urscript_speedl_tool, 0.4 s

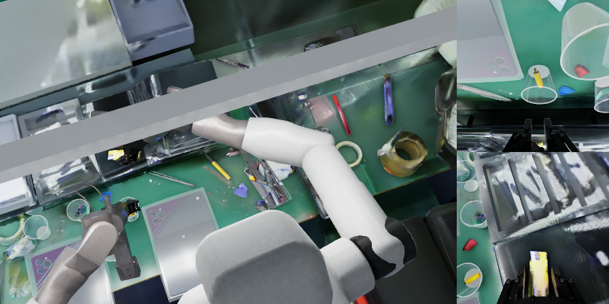R -277 1218 534, -59 81 -3, -6 0 100, 37. L -258 1230 400, -5 86 50, -97 7 -22, 17. Camera 1329, 0 92 40, 100 0 0

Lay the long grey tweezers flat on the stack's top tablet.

speedl(in_tool([-0.018, -0.048, -0.087, 0.05, -0.08, -0.79]), a=5) # right
rq_move(117) # right
speedl(in_tool([0.000, 0.000, 0.000, 0.00, 0.00, 0.00]), a=5) # left
rq_move(195) # left
